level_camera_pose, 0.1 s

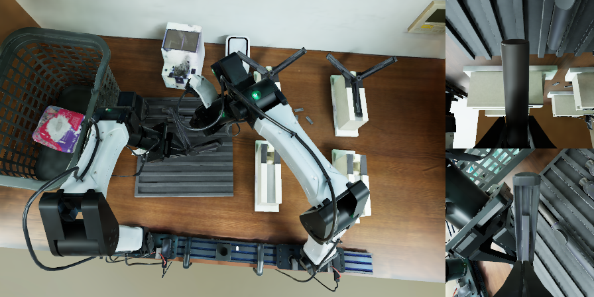R -69 637 269, -69 72 1, 53 49 69, 0. L -112 744 226, 70 72 -4, 5 1 100, 15. Camera 897, 1 95 30, 100 -1 0
R483659317431572501553549569000 L472686306570572496505501600015

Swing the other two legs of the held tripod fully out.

R488659315431572501553549570000 L472686306570572496505501600000
